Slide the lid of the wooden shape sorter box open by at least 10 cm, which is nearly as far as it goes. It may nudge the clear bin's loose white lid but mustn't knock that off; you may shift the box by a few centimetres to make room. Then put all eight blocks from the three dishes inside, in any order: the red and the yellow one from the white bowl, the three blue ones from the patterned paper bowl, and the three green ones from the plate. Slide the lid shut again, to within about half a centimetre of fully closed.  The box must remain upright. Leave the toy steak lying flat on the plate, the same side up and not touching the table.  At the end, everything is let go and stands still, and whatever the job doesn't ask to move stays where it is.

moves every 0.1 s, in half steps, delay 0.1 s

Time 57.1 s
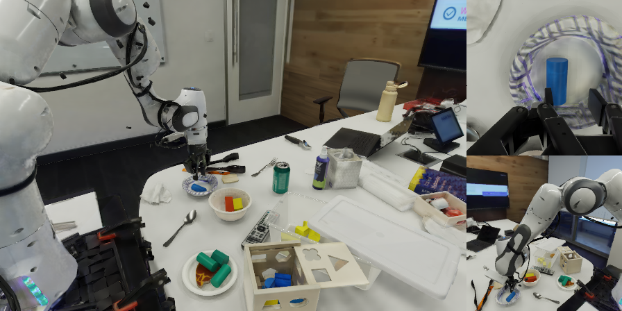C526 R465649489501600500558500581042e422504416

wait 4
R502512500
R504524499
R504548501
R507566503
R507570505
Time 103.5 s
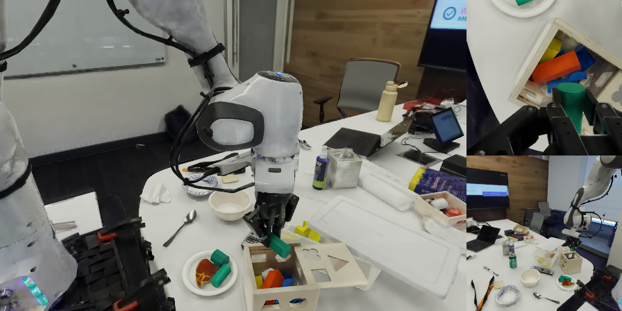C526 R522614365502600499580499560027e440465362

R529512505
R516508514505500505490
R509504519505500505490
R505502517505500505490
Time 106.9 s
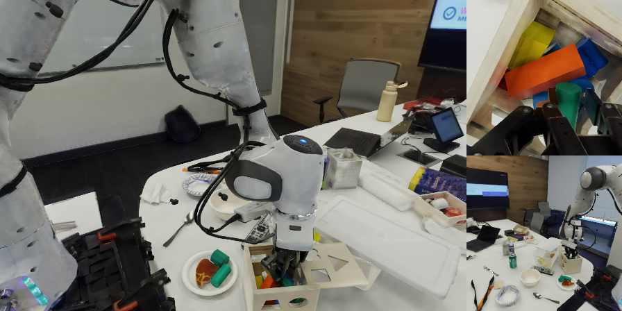C526 R530642363499600501580500559034e463485369

R497500496
R496500499
R494498499
R496498501
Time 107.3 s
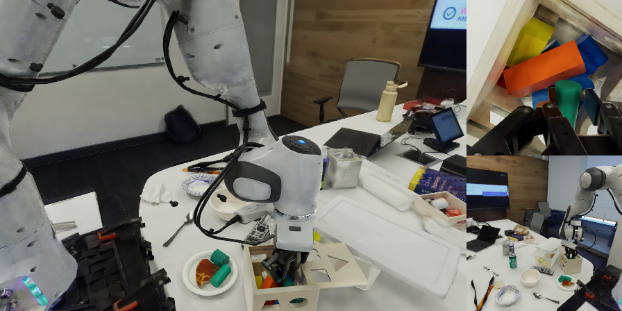C526 R530642363500600500580500559034e463485369

R496498501
R498496502
R498496502
R498496502
R498496502
R494484501
R490472500
R489438498
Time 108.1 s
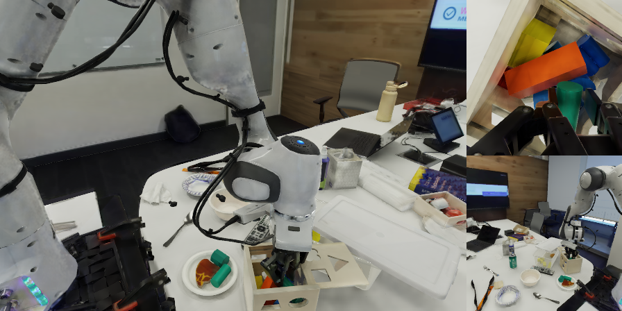C526 R530642363500600500580500560034e463485369

R491406497
R486384502500498502517
R475374508501494504517
R446392529501488506514
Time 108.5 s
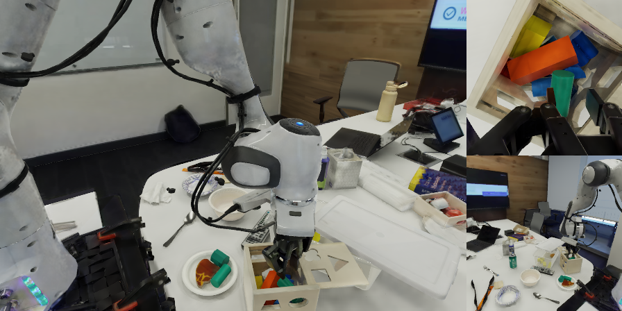C526 R531632363503600499579498561042e456479369

R422412545501484506500
R386440573501476506500
R365460590499470506500
R356482598499468504500
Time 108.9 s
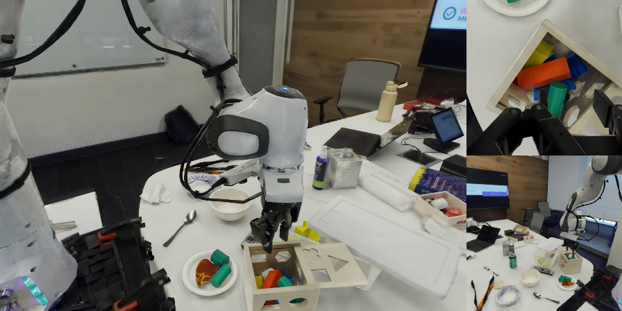C526 R521620372502600501573498569051e445469367

R360496597498470502500
R380532584498480500500
R400562571498490498500
R431592547
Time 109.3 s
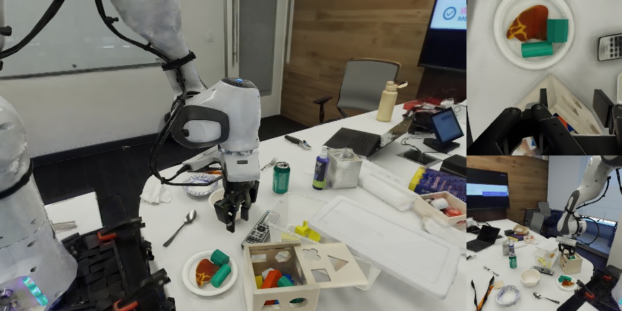C526 R500622388500600501562500579051e436465369

R454614532
R478618516
R493612507
R507590507
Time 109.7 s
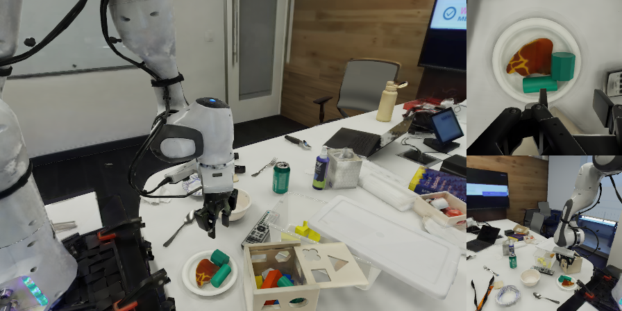C526 R490635393501600500561499579051e441471376

R514568512
R518544513
R518526513
R516514512
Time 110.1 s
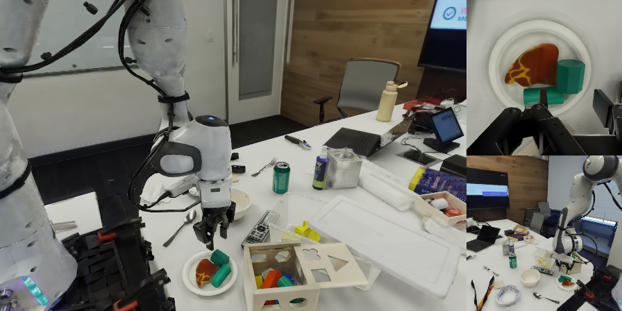C526 R489643393501600499561501579051e448478380

R516510510
R513510508
R511510504
R507510503
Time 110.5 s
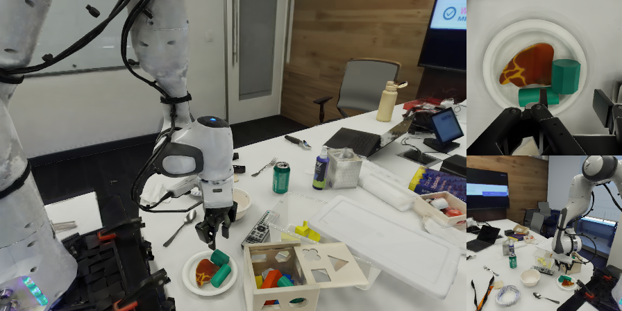C526 R490644395501600500561500579051e449479380

R502506502
hold
hold
hold
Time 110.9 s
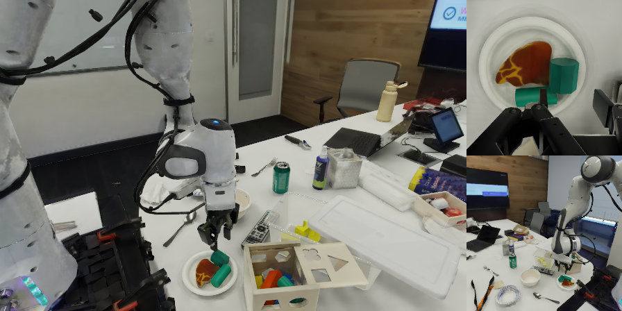C526 R491645395501600500561500579051e451480380

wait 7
R500510500
R500524502
R503548504
R507574503
R512582500
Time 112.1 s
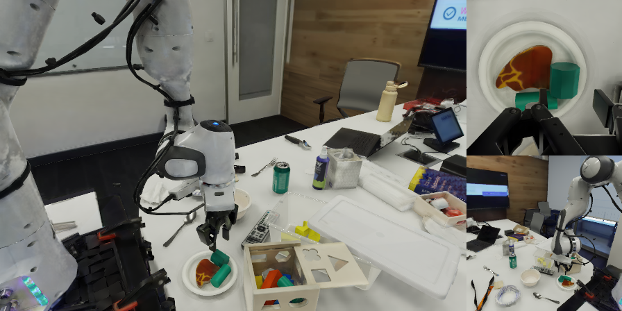C526 R490647395499600500561500579051e452482381

R514582496
R514570498
R514558500
R512540502
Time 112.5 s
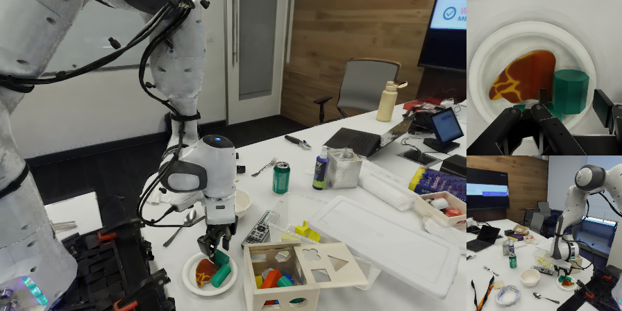C526 R490657395498600499562501579051e459489382

R512526502
R512516502501498496460
R511510502501498496460
R510510500501498496460
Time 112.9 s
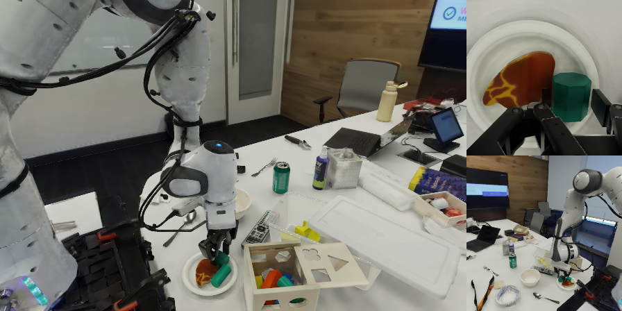C526 R490659395499600500562501579043e461492383

R508510499502498498463
R499498494500498498464
R494488491500498498464
R490460489
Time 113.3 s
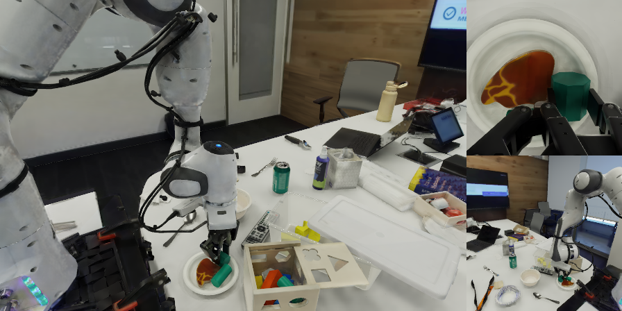C526 R491659395500600500562500579037e461492382

R488434490
R494390487500502500490
R497350482498506500490
R500316478499520504490
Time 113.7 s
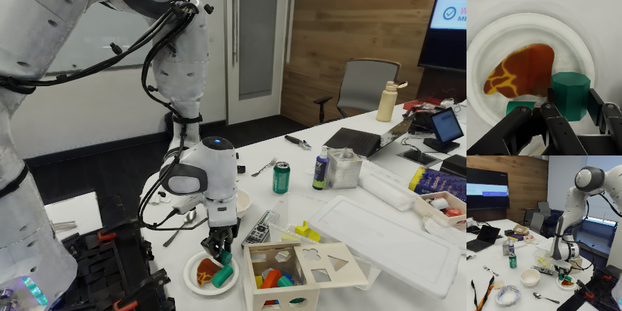C526 R493656395502600500561499579037e460490381

R497296478501532506490
R500294474503540506490
R502302463505546507490
R516338445506546509490
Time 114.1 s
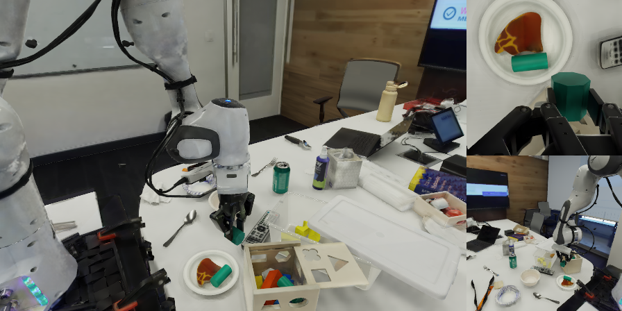C526 R501633391504600498569499572037e442472378

R529372431506546509490
R552422419506546509490
R569460414503544508490
R577494423501538508490
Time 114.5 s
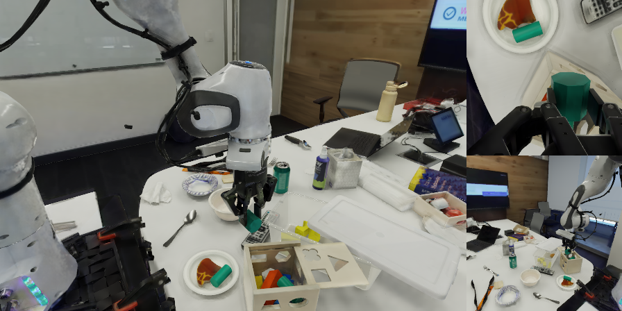C526 R512611378503600500584497554037e433462363

R578518433501534508490
R568534447499524508490
R558540460499516508490
R541536479501508508490
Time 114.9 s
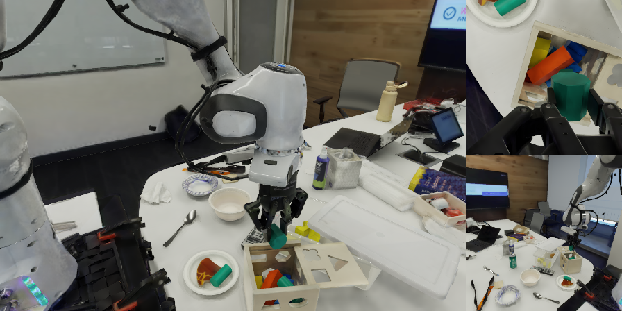C526 R524611365503600500592497540037e439465364

R527528492501504508490
R513514504503504506490
R502504512505502505490
R497496517505502505490
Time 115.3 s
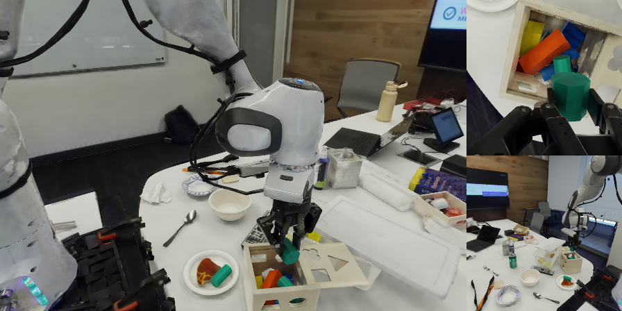C526 R529616361503600497593499538037e445469368

R493494517505502505490
R492492515505502505490
R490494516505502505490
R492494513505502505490
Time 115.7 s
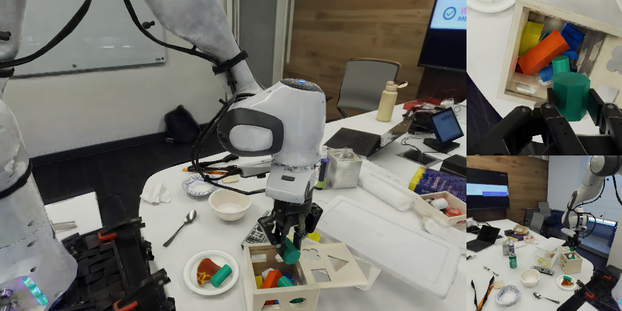C526 R530617362502600498593499538037e446470368

R494494511
R495494507
R497494505
R496496503
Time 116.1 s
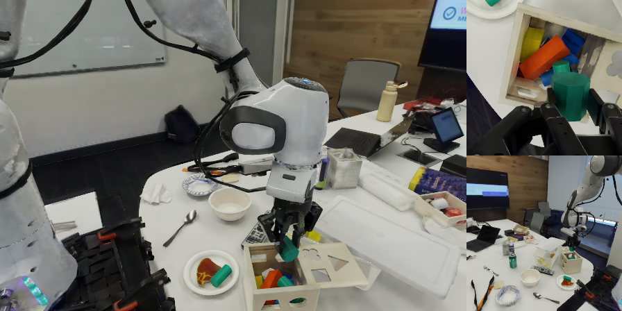C526 R529616363500600499593500537037e446470368

R496496501
R496496501
R496496501
R496498501
R496498499
R496500499
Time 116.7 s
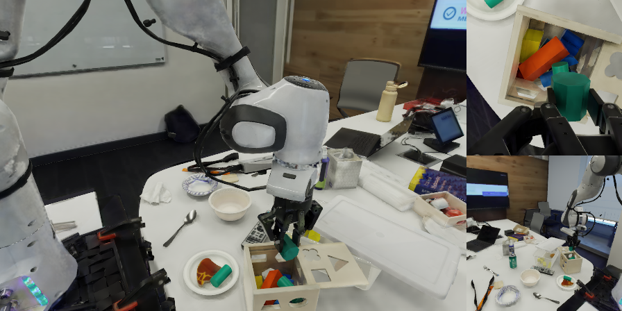C526 R529616363500600500593500537037e445470368

R495500497
R495502497
hold
hold
hold
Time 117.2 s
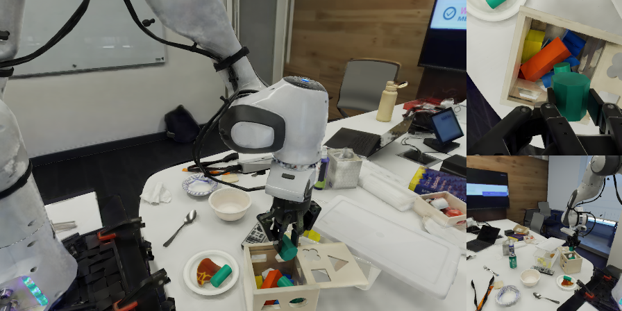C526 R528616363499600500593501537037e445469368

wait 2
R495504507499514504490
R488510512499526508490
R479518520497548519490
R477522524496564525490
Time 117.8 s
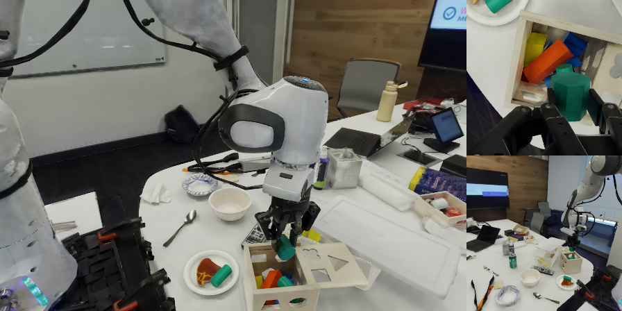C526 R527616364497600501595502531037e445470368

R481528523495574529490
R489536522491576532490
R498560514490556524490
R506580509490534514490
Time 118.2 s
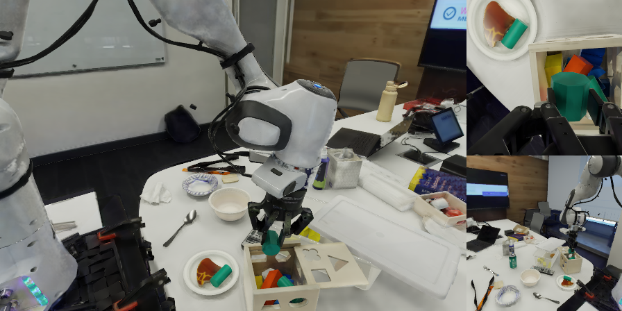C526 R521618368484599505599516498037e446471371

R507598505491518507490
R505606505493510505490
R509596503492508503490
R512584500494504501490
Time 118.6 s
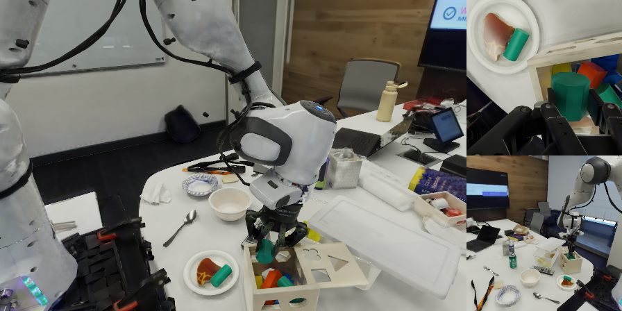C526 R518628370479598505597521488037e451478376

R516568499
R516556499
R516548499
R514544500
